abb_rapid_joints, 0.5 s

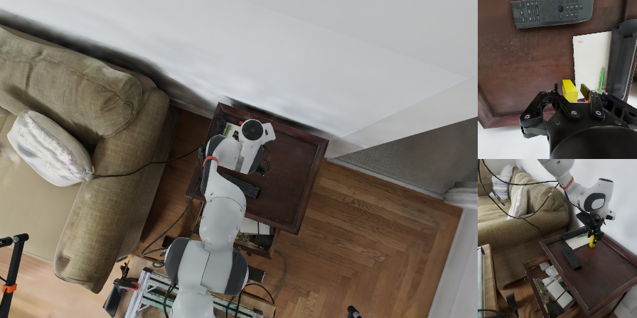R joints 5 52 -2 -86 2 138 9, 698 39 62, -3 0 -100, 13 99 0, 60. Camera 526 18 1470, 7 3 -100, 35 -94 0
MoveAbsJ [4.7,52.3,-1.9,-86.2,2.1,137.8,8.5], vmax, fine, tool0;
g_MoveTo 60.3;

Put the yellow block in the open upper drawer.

MoveAbsJ [4.9,55.1,-2.0,-83.1,2.1,138.8,8.8], vmax, fine, tool0;
g_MoveTo 6.8;
